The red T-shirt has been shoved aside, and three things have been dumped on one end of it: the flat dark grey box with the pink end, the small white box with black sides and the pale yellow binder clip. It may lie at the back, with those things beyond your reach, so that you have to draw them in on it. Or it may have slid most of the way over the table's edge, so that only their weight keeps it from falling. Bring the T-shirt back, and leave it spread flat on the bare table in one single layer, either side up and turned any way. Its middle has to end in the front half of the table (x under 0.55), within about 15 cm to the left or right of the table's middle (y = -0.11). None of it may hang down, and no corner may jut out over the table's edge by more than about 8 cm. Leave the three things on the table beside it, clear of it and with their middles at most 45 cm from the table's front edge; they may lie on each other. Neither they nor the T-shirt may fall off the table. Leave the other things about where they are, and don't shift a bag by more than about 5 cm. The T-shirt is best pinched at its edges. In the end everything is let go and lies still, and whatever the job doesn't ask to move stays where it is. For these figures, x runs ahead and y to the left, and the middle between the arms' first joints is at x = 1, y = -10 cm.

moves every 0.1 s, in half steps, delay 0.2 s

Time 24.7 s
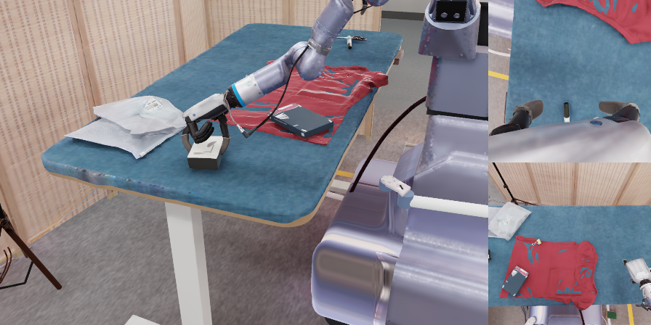C530 R590599689500600500402500519073e653500688 L470633502500600499401501511084e554537499

hold
hold
hold
hold
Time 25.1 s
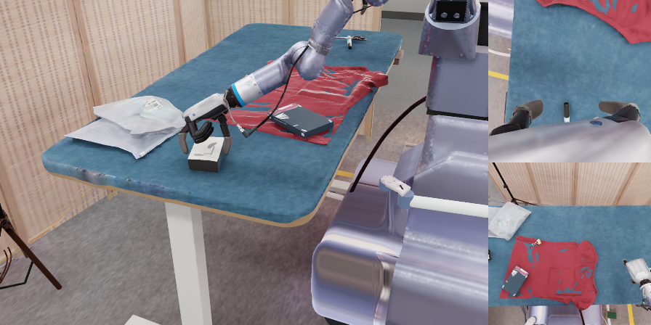C530 R590599689500600500402500519073e653500688 L470633502500600499401501510087e554537499

hold
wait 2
L500482500
L500466500
L496444500
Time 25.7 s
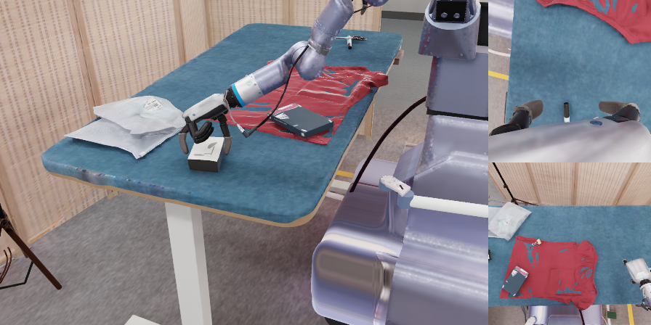C530 R590599689500600500402500519073e653500688 L471633503501600499401501510087e554535498

L496436502
L499446522499502503500
L501462537
L510482570500506500496
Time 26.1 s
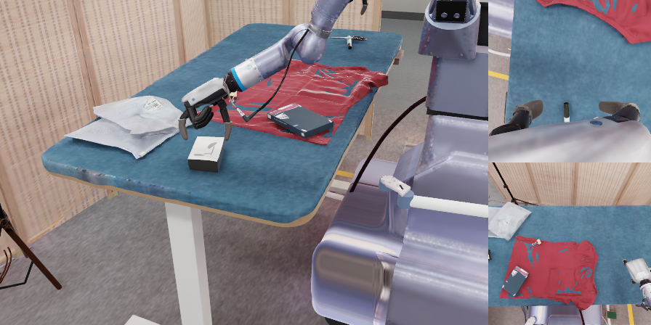C530 R590599689500600500402500519073e653500688 L470622505500600499401500510087e552527498

L511492590501506502500
L515498614503508501495
L520502625502508499500
L520502630500508500494
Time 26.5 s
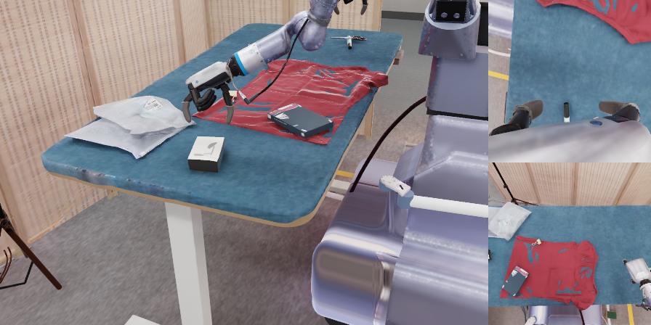C530 R590599689500600500402500519073e653500688 L473619522499600499401500515087e549524505

L519500632500508500495
L520500634502510499495
L517500633503508501500
L517500629501508502494
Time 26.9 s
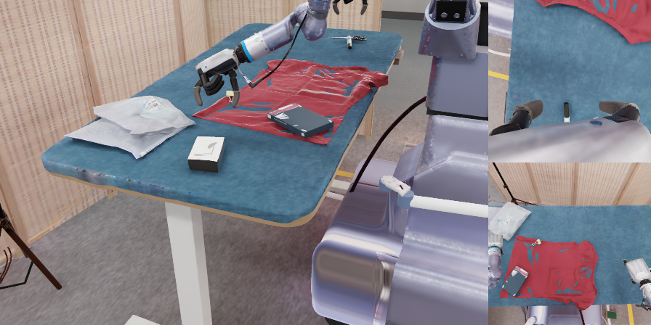C530 R590599689500600500402500519073e653500688 L477620548500600498402500521078e546527519

L521500631502508499495
L521500631502508499494
L519500632502508499500
L519506617502508499495
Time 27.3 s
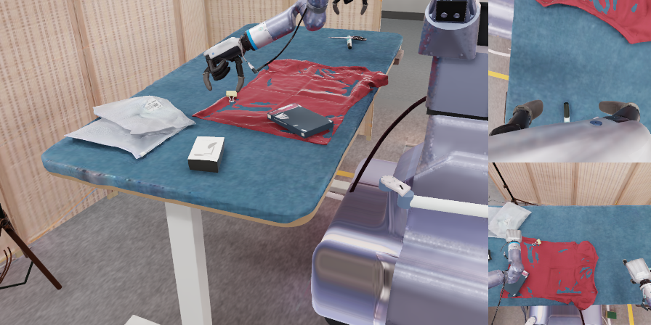C530 R590599689500600500402500519073e653500688 L480619574499600499403500526067e547530536

L518508602502508499500
L514514568
L510518546
L505526520
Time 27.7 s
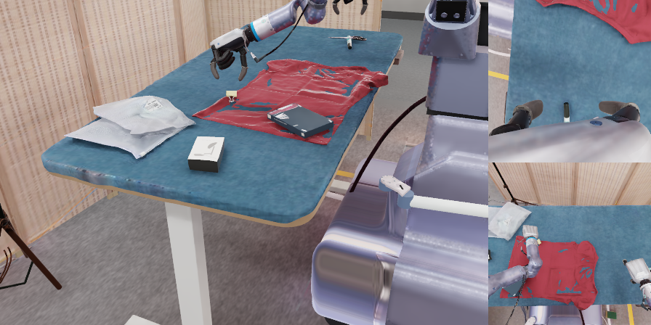C530 R590599689500600500402500519074e653500688 L482620594499600499405499530061e551535549

L504528509
L503518501
L500506500
hold
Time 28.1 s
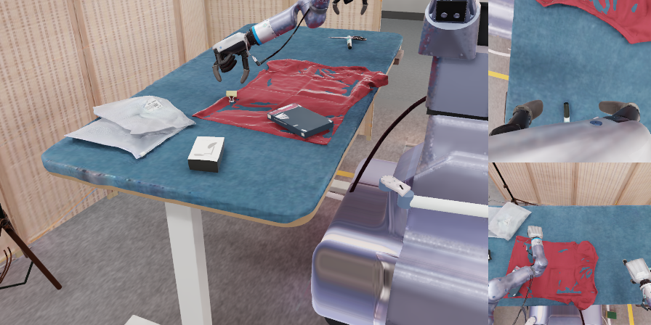C530 R590599689500600500402500519074e653500688 L484625597500600499405500530061e554539553

hold
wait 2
L498504496506496499500
L498510496513488499500
L498518496518480496500
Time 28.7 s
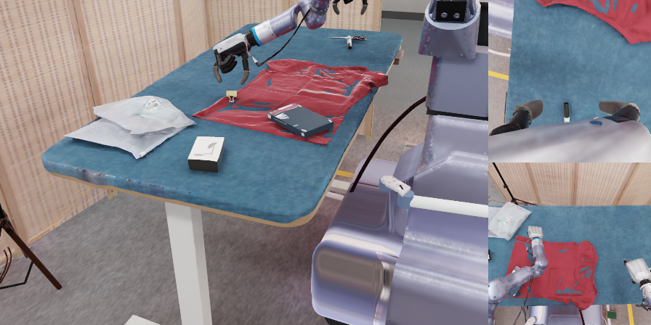C530 R590599689500600500402500519074e653500688 L483625597500600501404499529061e555540554

L499524498523474494500
L501524497520480495500
L504522498512488497500
L502526499505496497500
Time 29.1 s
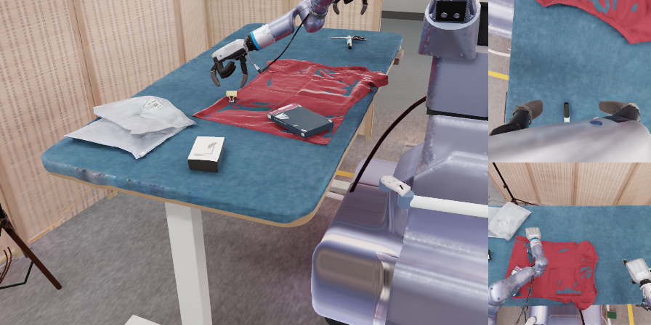C530 R590599689500600500402500519074e653500688 L482629596501599516401499514061e557544554

L503532501
L505524502500500500477
L503512503500500500477
L502504504500500500460
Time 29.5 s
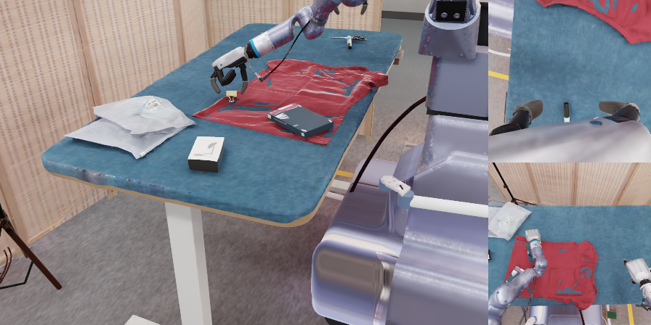C530 R590599689500600500402500519074e653500688 L483634596501598518401499512045e560548556

L501504502500500500467
L503504503502500499475
L503502503501500497475
L503502501499500498475
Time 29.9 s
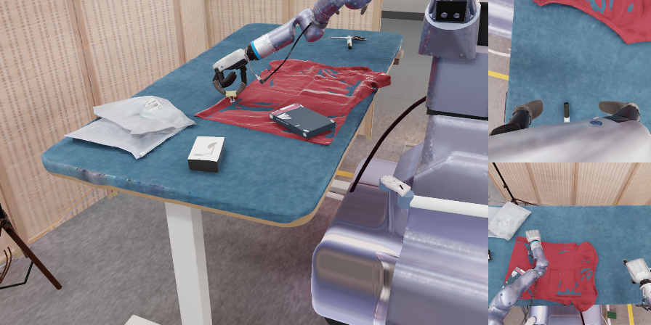C530 R590599689500600500402500519074e653500688 L482634596501598518401499512031e562550557

hold
hold
hold
hold
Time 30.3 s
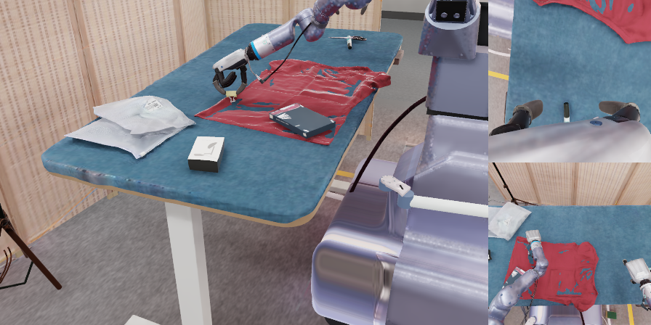C530 R590599689500600500402500519074e653500688 L482634596501598517401499512031e562549557

L501488502
L501474502
L494462487496498502490
L488454475493498503490
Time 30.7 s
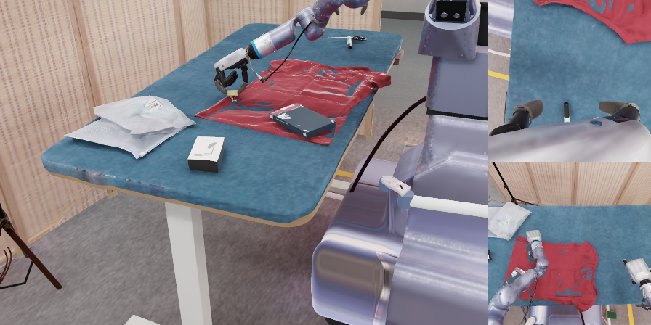C530 R590599689500600500402500519074e653500688 L484633597503598518401500513031e560547556

L488464475492498502490
L488472475492498502490
L493486485
L494492492
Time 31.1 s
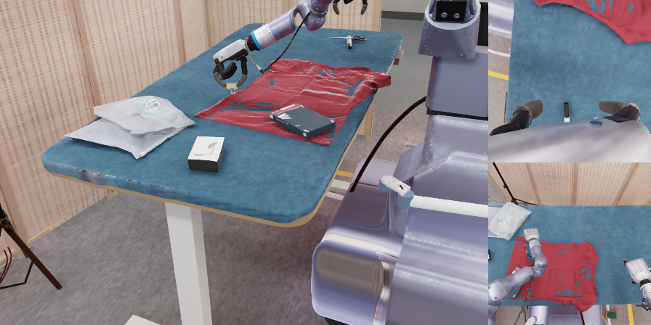C530 R590599689500600500402500519074e653500688 L483627593502599512401501513031e555542553

L496496495
L496496495
L496498495
L496498495
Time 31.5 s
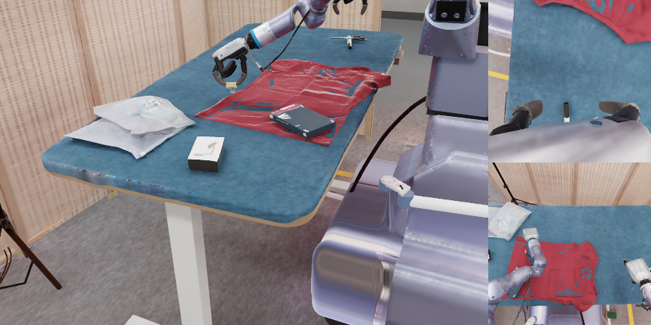C530 R590599689500600500402500519074e653500688 L483626593502599512401501512031e554541552

L497498497
L497498497
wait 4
L496498486
L493498470
L486498440496500502490
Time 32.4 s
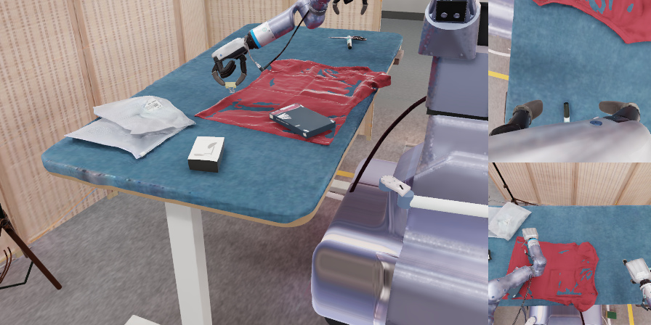C530 R590599689500600500402500519074e653500688 L482626591502599512401500512031e553540550

L484498422494500501490
L478496400494498501490
L475494388494500501490
L473494380492500502490
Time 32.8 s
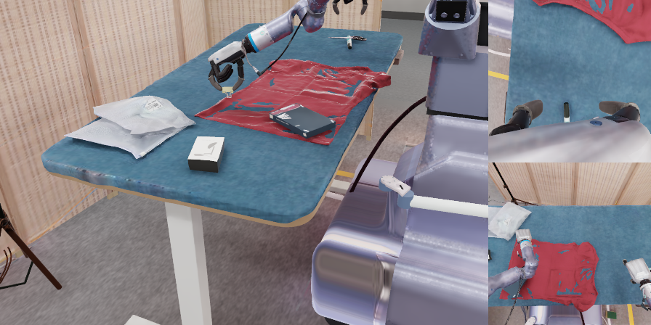C530 R590599689500600500402500519074e653500688 L480625577501600509401500513031e549537540

L475494384492500502490
L479496387492500502490
L479496387494500501490
L480500399494500501490
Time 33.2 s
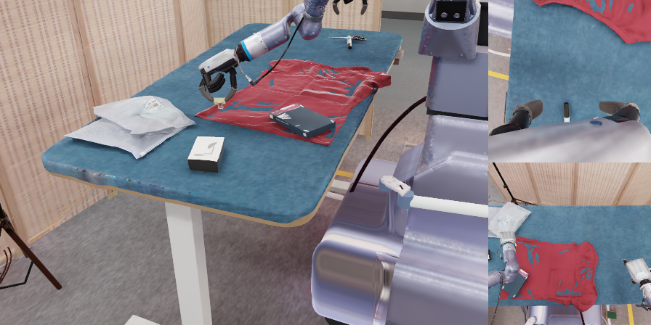C530 R590599689500600500402500519074e653500688 L474624554500600503401499513031e546533525

L482502414494500501490
L490516445
L494526463
L500542487
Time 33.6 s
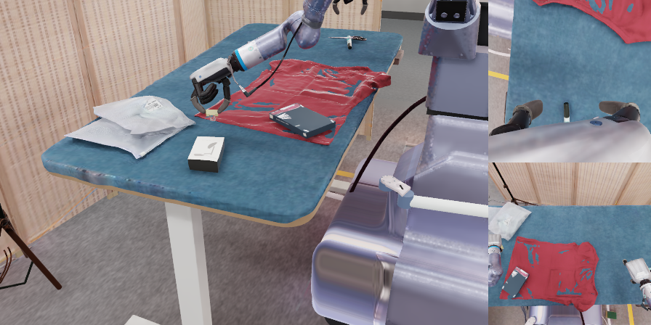C530 R590599689500600500402500519074e653500688 L470625536499600500401499513031e547533516

L504550498
L507544506
L506534504
L503518503499500498530
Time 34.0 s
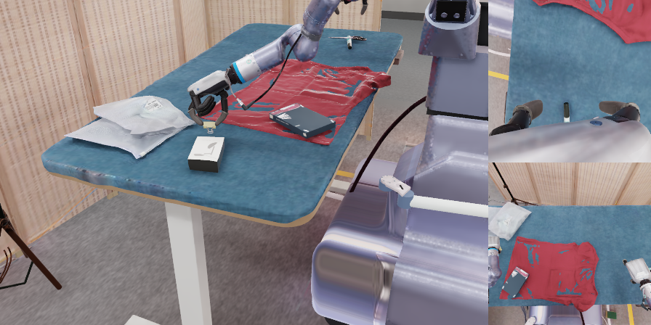C530 R590599689500600500402500519074e653500688 L470633534499600499401499513031e548538516

L503508503499500498530
L502504504500500500518
L502502504500500500506
L503502503
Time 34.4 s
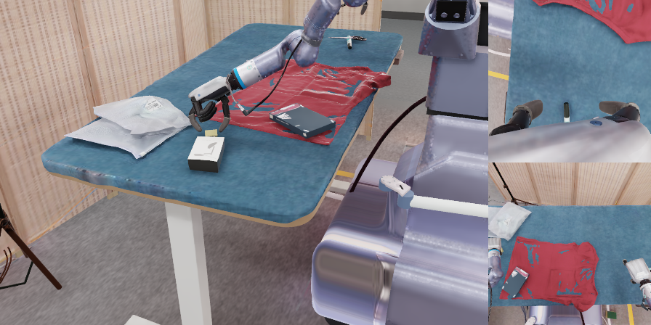C530 R590599689500600500402500519074e653500688 L470635534499600499401500513048e549541517

L502502504
hold
hold
hold
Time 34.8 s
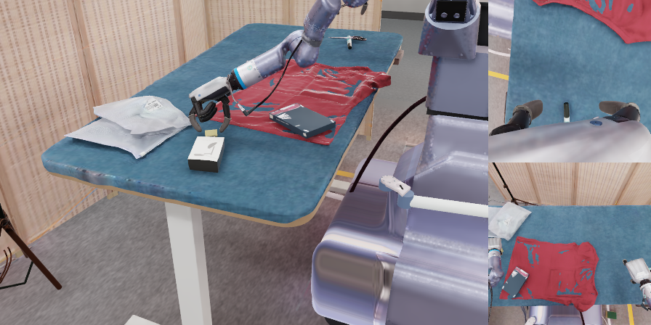C530 R590599689500600500402500519074e653500688 L470635534499600499401499513048e549540517

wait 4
L500482500
L500466500
L497436497
L499420498
L513426500502494504506
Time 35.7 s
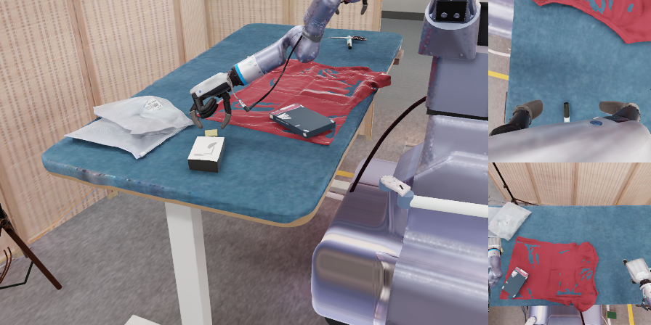C530 R590599689500600500402500519074e653500688 L472629535501600499401501513048e548535515

L528442503501490506506
L560468510499480507513
L581482513498470510512
L611496521498462510518
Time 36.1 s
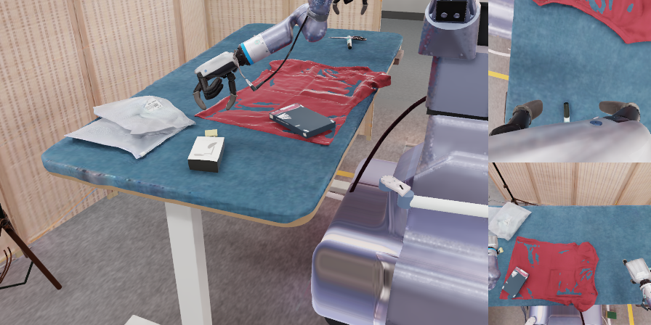C530 R590599689500600500402500519074e653500688 L478617535497600498400497505055e546529515

L626498526498460510514
L634502528498460510518
L633502527496458511515
L630504524495460509518
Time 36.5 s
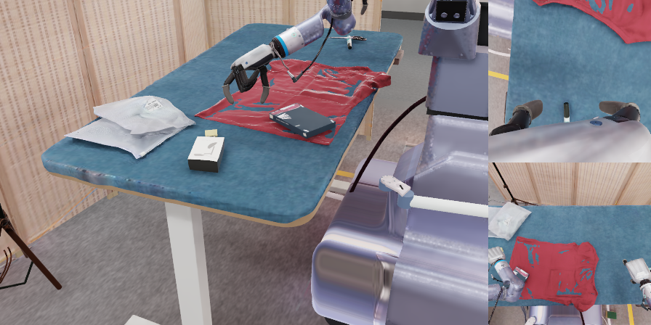C530 R590599689500600500402500519074e653500688 L502617539489599496404489476074e548538528

L625504524497462508514
L601504519497466508514
L579504514496472506510
L552502512495486503507
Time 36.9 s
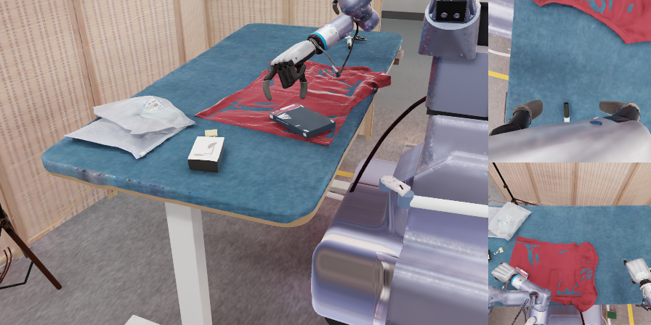C530 R590599689500600500402500519074e653500688 L526618543484598491416482449093e556549544

L539508508498494501505
L521514503
L507518501
L500512500e506492517
